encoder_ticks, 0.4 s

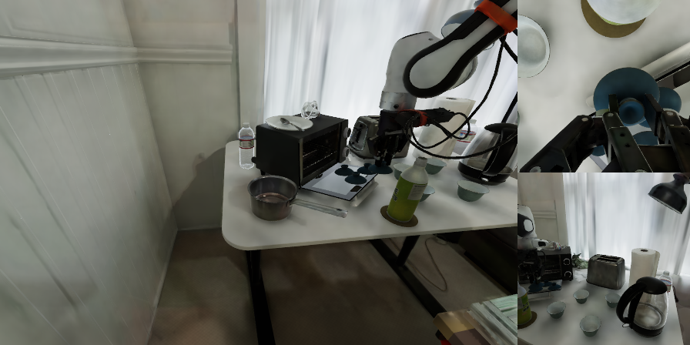R joints 28 7 -5 -136 -5 141 23, 457 187 138, -3 -6 -100, -7 100 -6, 27. Camera -75 690 433, 86 -16 -48, -17 -98 1
2362,2132,1994,506,1995,3653,2312,27

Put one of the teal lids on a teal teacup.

2265,2012,1911,304,2005,3801,2116,0
